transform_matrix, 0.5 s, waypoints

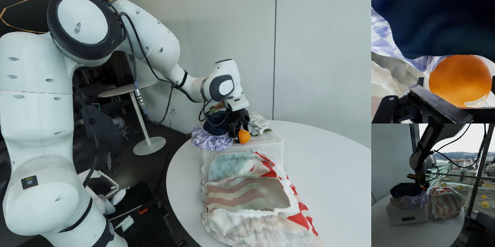R 644 48 184, 12 -8 -99, 95 30 9, 88. Camera 190 -397 564, 37 84 -39, 86 -47 -20
matrix: -0.288 0.951 0.116 0.644 0.952 0.297 -0.076 0.048 -0.107 0.089 -0.990 0.184; gripper: 0.088

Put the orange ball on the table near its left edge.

matrix: -0.283 0.953 0.111 0.643 0.954 0.291 -0.070 0.049 -0.099 0.086 -0.991 0.186
